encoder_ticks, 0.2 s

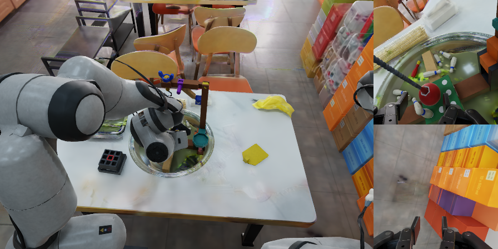R joints 6 -23 -32 -130 -42 121 -24, 413 -620 383, 8 -48 -87, 27 -83 48, 37. L joints 14 17 -31 -140 139 152 -113, 534 125 75, 73 1 -68, -38 -83 -42, 57. Camera -120 -2 952, 63 5 -78, 8 -100 0
2111,1784,1680,572,1566,3420,1773,37,2208,2238,1699,453,3631,3777,763,57

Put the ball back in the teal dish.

2111,1784,1680,572,1566,3420,1773,37,2207,2278,1700,473,3659,3750,756,58
